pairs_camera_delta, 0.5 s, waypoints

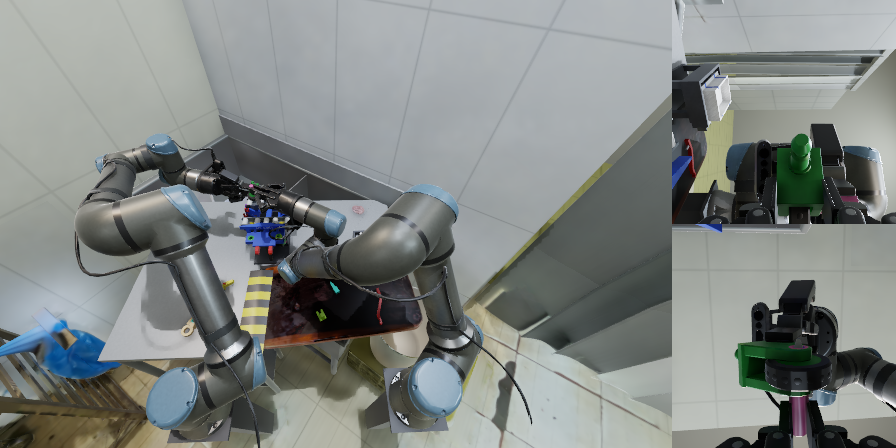R -267 -114 867, -89 -36 28, -46 69 -56, 12. L -296 -114 910, 98 18 -12, 2 -64 -77, 32. Camera 951, 2 -63 -77

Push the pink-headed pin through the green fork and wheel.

R: position x=+0 y=+2 z=+2 rotation rx=-0.3 ry=+0.3 rz=-0.2 grip=+20 | L: position x=+0 y=+0 z=+0 grip=-31
